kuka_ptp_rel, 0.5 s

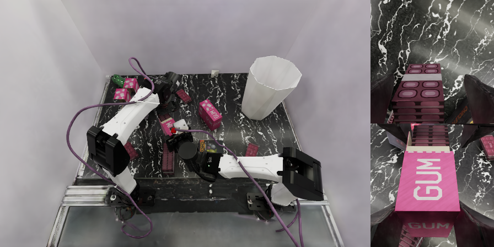R joints 75 97 58 27 43 8, 232 121 207, 85 51 -15, 51 -86 1, 54. L joints -29 99 96 -69 -24 -53, 342 176 195, 42 24 -88, 49 -87 0, 84. Camera -103 45 850, 51 4 -86, 3 -100 -2

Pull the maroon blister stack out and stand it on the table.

R: GRIP(13.8)
L: PTP_REL {A1 0.00, A2 -0.44, A3 -0.64, A4 0.64, A5 0.05, A6 0.18}
L: GRIP(83.9)
